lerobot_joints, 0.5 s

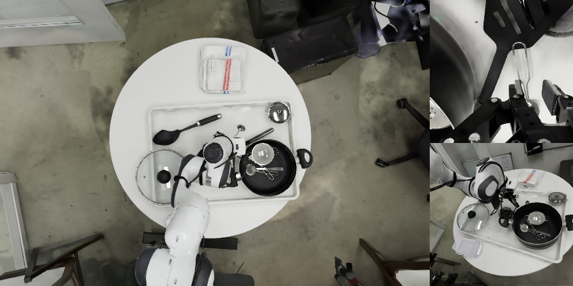R joints -2 71 -12 -78 2 160 31, 722 -179 63, 17 -20 -96, 61 79 -6, 28. Camera 650 -115 1526, 4 0 -100, 8 -100 0
{"j1.pos": -2.4, "j2.pos": 71.0, "j3.pos": -12.1, "j4.pos": -77.9, "j5.pos": 1.8, "j6.pos": 160.2, "j7.pos": 31.4, "grip.pos": 32}

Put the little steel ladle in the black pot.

{"j1.pos": 5.0, "j2.pos": 78.6, "j3.pos": -20.5, "j4.pos": -77.9, "j5.pos": 3.8, "j6.pos": 171.0, "j7.pos": 45.9, "grip.pos": 31}
